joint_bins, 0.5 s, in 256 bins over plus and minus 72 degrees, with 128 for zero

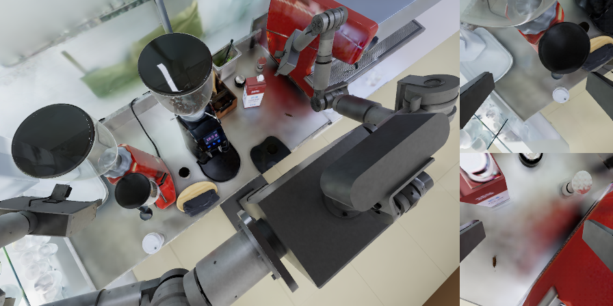R joints 136 -80 -81 -100 5 130 -49, 499 -392 262, 31 0 -95, 61 -77 19, 80. L joints -22 26 128 120 48 133 -34, 340 488 521, 28 -4 -96, -65 -75 -15, 80. Camera 113 182 1038, 20 -16 -97, -58 -82 1

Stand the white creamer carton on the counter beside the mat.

141 98 140 153 80 125 93 255 128 128 128 128 128 128 128 255
